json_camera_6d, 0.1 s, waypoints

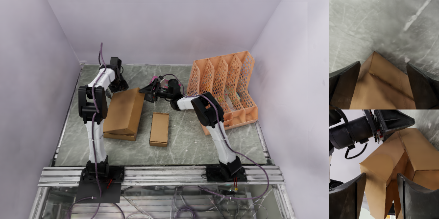R -130 -92 1022, -97 -22 14, 1 50 87, 56. L -291 -98 1096, -25 23 94, 83 -44 33, 85. Camera 943, 4 -52 -85
{"right": {"position": [-0.130, -0.092, 1.022], "rotation": [0.255, -0.841, 0.477, 0.011, 0.496, 0.868], "gripper": 0.056}, "left": {"position": [-0.291, -0.098, 1.096], "rotation": [-0.492, -0.867, 0.081, 0.833, -0.441, 0.335], "gripper": 0.085}}

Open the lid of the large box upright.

{"right": {"position": [-0.134, -0.073, 1.045], "rotation": [0.258, -0.813, 0.523, 0.048, 0.551, 0.833], "gripper": 0.056}, "left": {"position": [-0.290, -0.099, 1.101], "rotation": [-0.489, -0.868, 0.085, 0.837, -0.439, 0.328], "gripper": 0.084}}
